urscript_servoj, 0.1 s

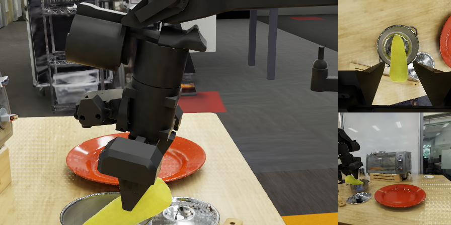R joints -5 128 125 -76 4 6, 473 -56 95, 19 -9 -98, -21 -98 5, 65. Camera 448 501 360, -3 -96 -29, -100 3 0
servoj([-0.0907, 2.2338, 2.1868, -1.3243, 0.0732, 0.1038])
rq_move(61)

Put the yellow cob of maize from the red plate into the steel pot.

servoj([-0.0844, 2.0992, 2.1487, -1.3731, 0.0772, 0.1096])
rq_move(1)
